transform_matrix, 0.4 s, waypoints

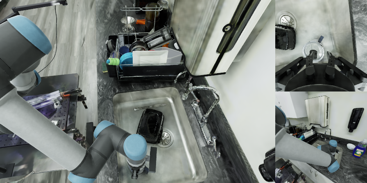R 577 -299 -9, 0 1 -100, -27 -96 -1, 44. Camera 556 -471 819, 9 58 -81, 99 -15 0
matrix: 0.962 -0.272 0.002 0.577 -0.272 -0.962 0.006 -0.299 0.000 -0.006 -1.000 -0.009; gripper: 0.044

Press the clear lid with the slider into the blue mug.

matrix: 0.962 -0.272 0.000 0.586 -0.272 -0.962 0.007 -0.270 -0.002 -0.006 -1.000 -0.007; gripper: 0.062
